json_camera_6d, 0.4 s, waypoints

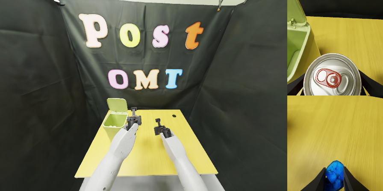R 129 332 804, -20 22 95, 96 -13 24, 27. L -76 205 690, -4 13 99, 100 -4 5, 64. Base. Camera 896, 1 -86 -52
{"right": {"position": [0.129, 0.332, 0.804], "rotation": [-0.177, -0.967, 0.181, 0.963, -0.132, 0.235], "gripper": 0.027}, "left": {"position": [-0.076, 0.205, 0.690], "rotation": [-0.044, -0.990, 0.133, 0.998, -0.038, 0.049], "gripper": 0.064}, "base": [0.000, 0.000, 0.000]}

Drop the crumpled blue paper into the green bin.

{"right": {"position": [0.074, 0.284, 0.784], "rotation": [-0.222, -0.964, 0.146, 0.940, -0.172, 0.294], "gripper": 0.022}, "left": {"position": [-0.160, 0.158, 0.697], "rotation": [-0.077, -0.989, 0.125, 0.991, -0.063, 0.115], "gripper": 0.058}, "base": [0.000, 0.000, -0.001]}
